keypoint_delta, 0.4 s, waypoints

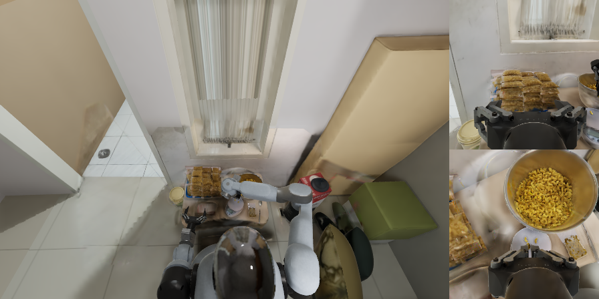R 52 1191 572, 12 96 25, 89 1 -45, 6. L -189 1128 477, 11 29 95, 99 2 -12, 102. Camera 1312, -1 77 64, 100 2 0

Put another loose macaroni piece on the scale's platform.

R492544494505501496497500500
